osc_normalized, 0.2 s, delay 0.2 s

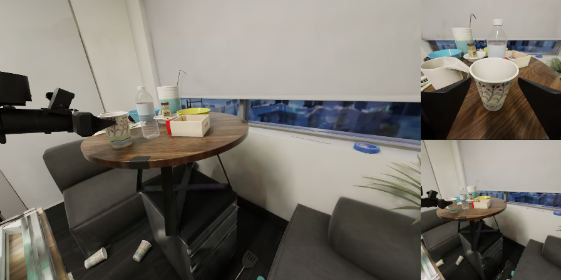R 383 -10 97, 98 -2 -21, -2 -100 -1, 85. Camera 207 -551 190, 76 54 -36, 56 -82 -5

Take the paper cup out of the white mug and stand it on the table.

[-0.029, 0.000, 0.195, 0.000, 0.001, -0.001, -1.00]
